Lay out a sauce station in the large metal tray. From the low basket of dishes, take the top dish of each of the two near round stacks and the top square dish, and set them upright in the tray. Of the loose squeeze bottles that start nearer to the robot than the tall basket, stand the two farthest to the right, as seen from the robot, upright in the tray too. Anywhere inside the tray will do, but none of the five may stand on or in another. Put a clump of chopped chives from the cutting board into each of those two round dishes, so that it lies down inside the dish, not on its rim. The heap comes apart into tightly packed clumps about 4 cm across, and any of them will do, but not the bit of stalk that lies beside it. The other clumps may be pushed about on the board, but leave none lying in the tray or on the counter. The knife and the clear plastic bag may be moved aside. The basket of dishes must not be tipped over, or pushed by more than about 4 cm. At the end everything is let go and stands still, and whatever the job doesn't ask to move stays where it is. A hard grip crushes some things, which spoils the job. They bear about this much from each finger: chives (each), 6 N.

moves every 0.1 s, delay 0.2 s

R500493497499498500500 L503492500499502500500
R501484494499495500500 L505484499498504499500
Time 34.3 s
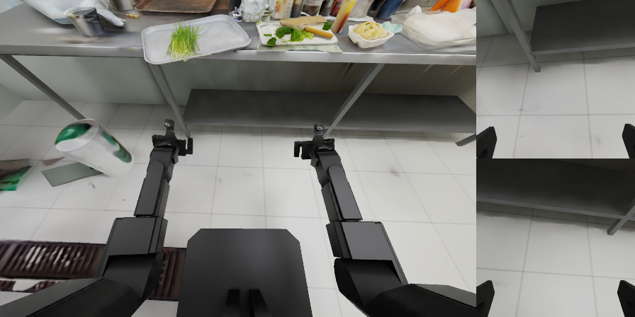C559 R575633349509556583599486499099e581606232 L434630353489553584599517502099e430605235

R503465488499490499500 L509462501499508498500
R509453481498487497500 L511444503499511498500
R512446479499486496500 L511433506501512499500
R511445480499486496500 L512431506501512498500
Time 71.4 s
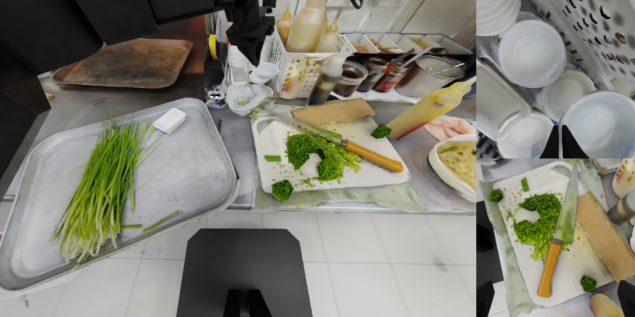C559 R585520302445582517530500596099e650507234 L515556363529595509578482440003e438502313

L486488470500501496497
L486490469499501497497
L486492468499502497497
L487493468500502496497
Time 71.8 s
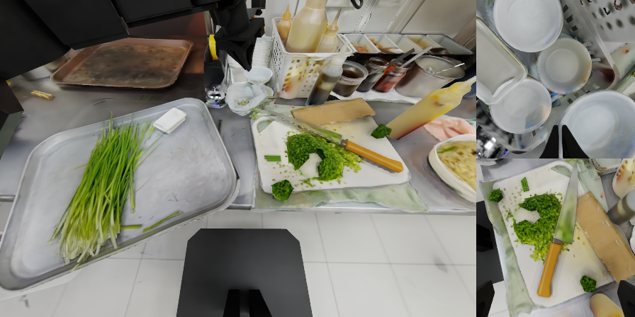C559 R585520302445582517530500596099e650507234 L509555354531595507579479442003e427502309

L485493468499502496497e472495486
L485496468498502497497e474497486
L483496470499501499497
L484497469499501498497
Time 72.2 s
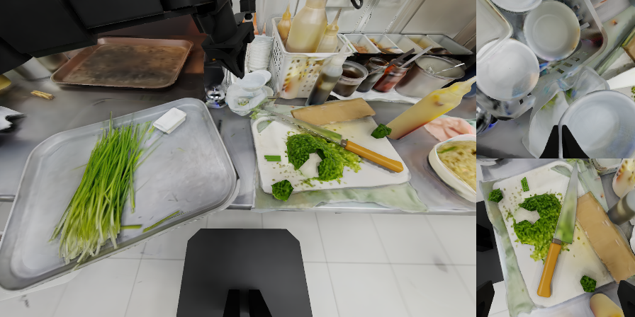C559 R585520302445582517530500596099e650507234 L503555343536593505577474442003e418503305

L485497468499501497497
L486499468499501496497
L486501468499501496497
L485503468498501497497
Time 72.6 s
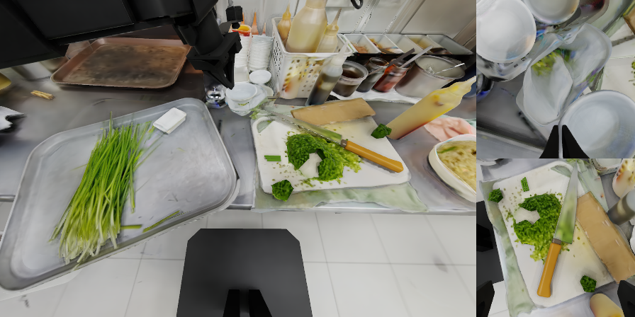C559 R585520302445582517530500596099e650507234 L498555334538592504577471444003e409504300

L485503469498501497497
L485505470498501496497
L485506470498500496497e476516481
L485508471498500497497e478517481
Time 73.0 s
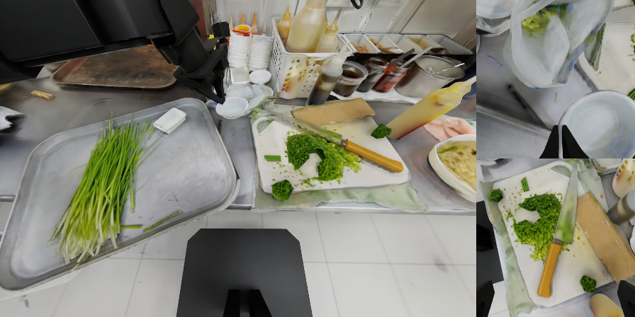C559 R585520302445582517530500596099e650507234 L492559324542591502576466445003e401508295

L487509470498501496497
L486508473499500496497
L485509473499500497497
L486510472499501497497
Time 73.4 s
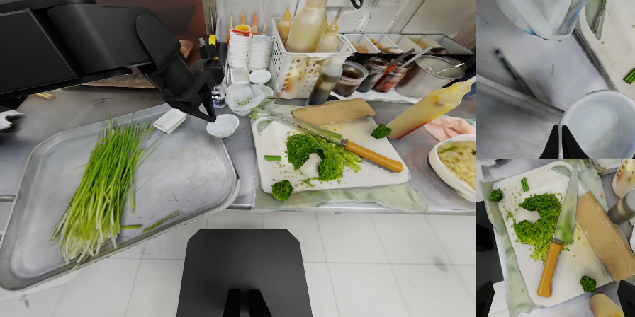C559 R585520302445582517530500596099e650507234 L487564314546589500576461448003e393514288

L486510471498501497497
L484511471497500497497
L485510472498500497497e481510473
L490505480e487508481
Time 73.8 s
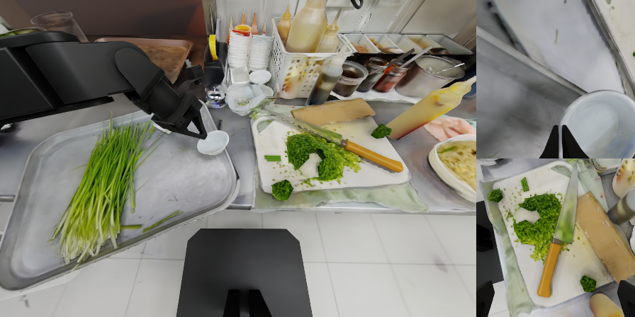C559 R585520302445582517530500596099e650507234 L482569306550587498574456449003e387518280

L493503483499500498497
L493502486501500497497
L491504485
L492505486499500499497
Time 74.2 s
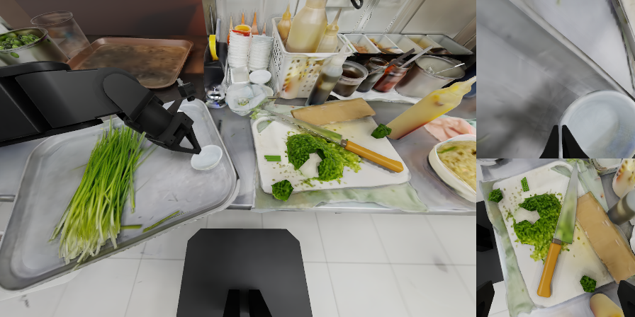C559 R585520302445582517530500596099e650507234 L479573299553585495573452451003e383521274

L496503489
L495504491
L496503491
L497503492
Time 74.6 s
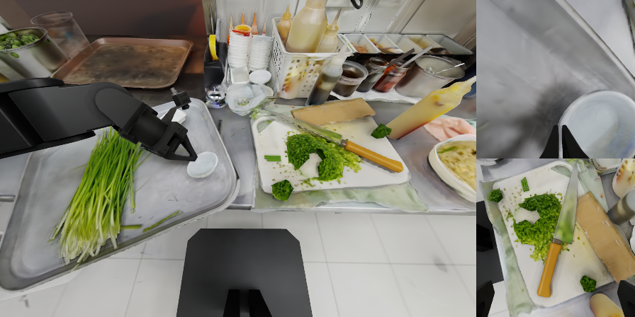C559 R585520302445582517530500596099e650507234 L477576297554584495573451452003e381522271

L497504493
L498504494
L498502495
L497501496
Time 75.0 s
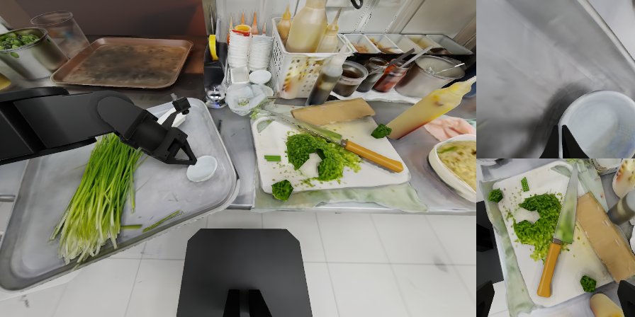C559 R585520302445582517530500596099e650507234 L476578295554584495572451452003e380522270

L497500497
L497500497
L497500497
L497500497
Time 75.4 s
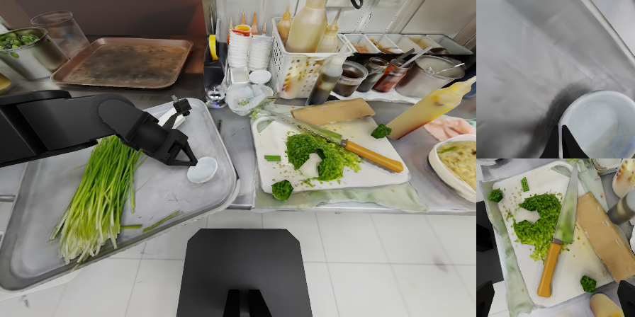C559 R585520302445582517530500596099e650507234 L476578295554584495572451451003e380522270

L497500497
L497500497
L498500497
L499500498
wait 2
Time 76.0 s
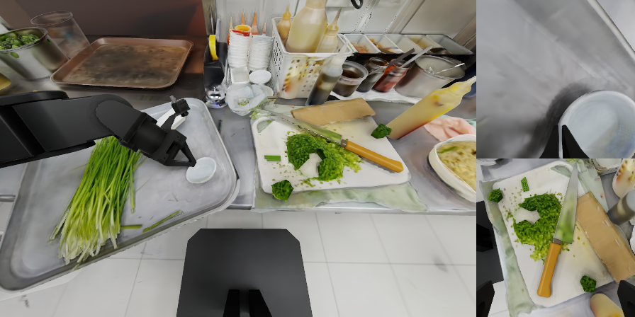C559 R585520302445582517530500596099e650507234 L476578295554584495572451451003e380522269

L500500499500500500514
L500500499500500500513
L501500499500500499511
L501498501
L501498501
L501498501
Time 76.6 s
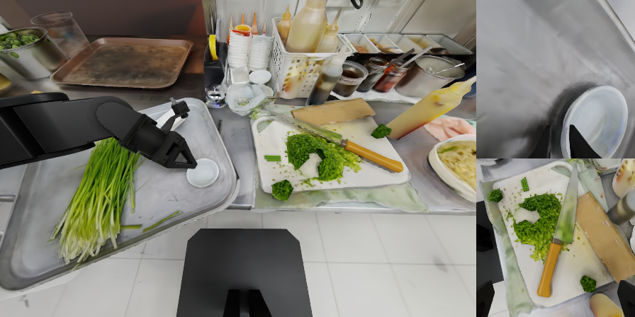C559 R585520302445582517530500596099e650507234 L475579294554584494572451452014e380522269

L501498501
L499494501
L497491501
L495483505
L496477508
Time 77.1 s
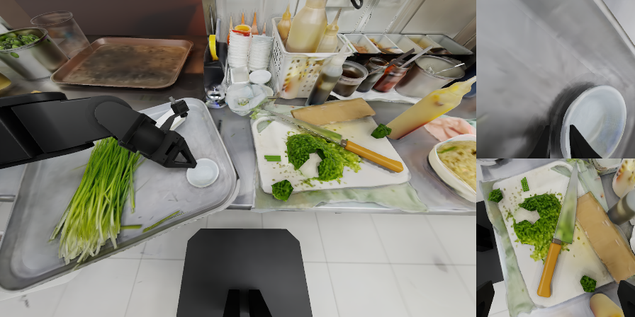C559 R585520302445582517530500596099e650507234 L475578294554584495573451452014e379521268

L502474517
L507477520
L512478524
Re500494498 L515478528
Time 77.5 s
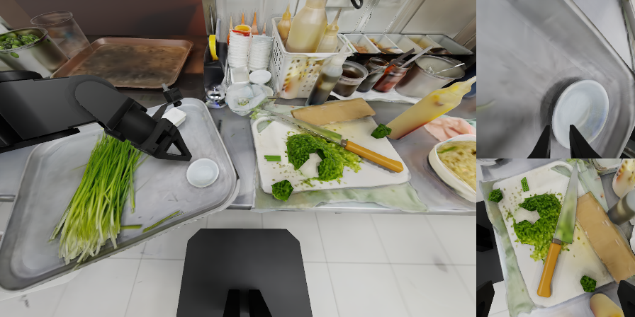C559 R585520302445582517530500596099e650507234 L474570296554584494572451452014e379519269

Re500493498 L514479529
L514479528501499500500e515503522
R502501500 L514481528500497502500e517504525
L517483529501496501500
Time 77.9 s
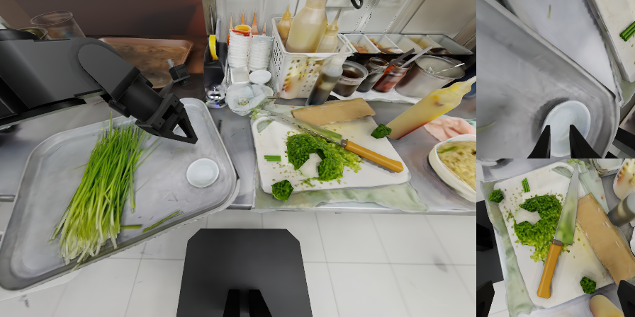C559 R584519302445582517529500596099e650506234 L479563304553585494573451452014e384517276

L516488529501495503507
L515487532501494505507
R503501501500503501462 L517490531501493507500
R506502501501506501462 L517495531500491508500e531493532
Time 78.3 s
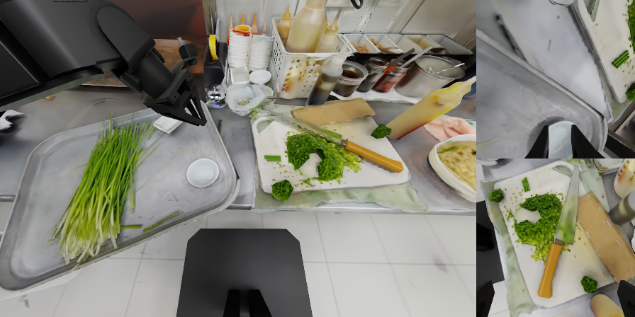C559 R585520302445582516529500596099e650506232 L484558313549587497578454457020e391517285

R513507501502512502477 L518497529500491509500e534492531
R514510499503515503500 L519498529499491509500
R516514496502516503500 L518495531500491510500
R514517495501515503500 L517497532500489510500
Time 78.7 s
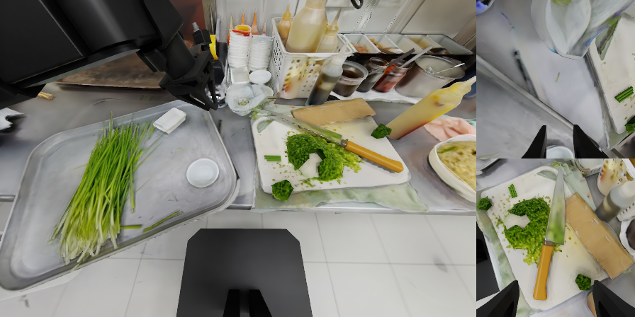C559 R590520304445578530545497589061e650505225 L490557323538593502588465469020e403514296

R514518495500515503500 L517498531500489510500
R513518495501515503500 L517498530499490510500
R513517496501515503500 L517497531500489510500
R513517495500515503500 L516496533500488511500
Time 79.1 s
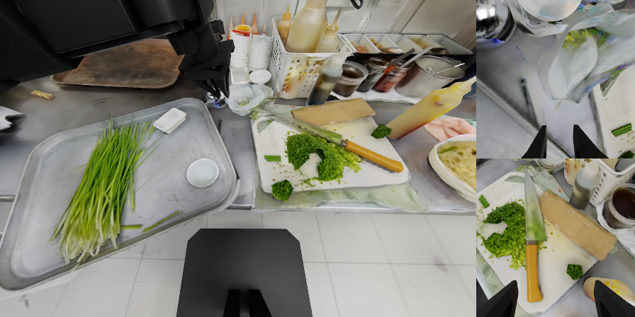C559 R597524304450572548566496575061e649504211 L496557333524597504596477482020e417507305

R513517496501515502500 L516497531500489511500
R512518495501514503500 L516496533501489510500
R511518497500512503500e496500484 L515498531500489510500
R512518499499511502500e497501489 L514498532500488510500e551473506
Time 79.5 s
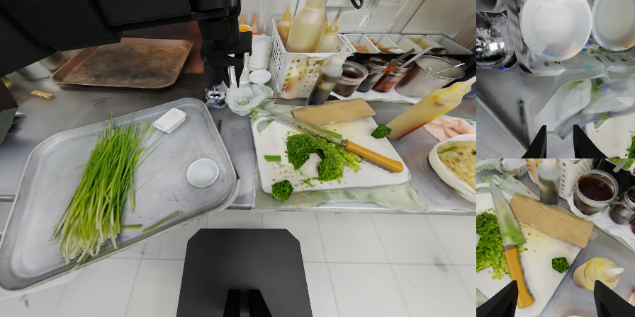C559 R605527304459566562583498556061e647503202 L502557343509599506600491496020e433499311

R512511504501508502500 L515500531501490509500e549476504
R514509505502507501500 L512499532503491509500
R516509508501505501500 L511506527501492506500
R516509508499503501500 L509508522501495504500
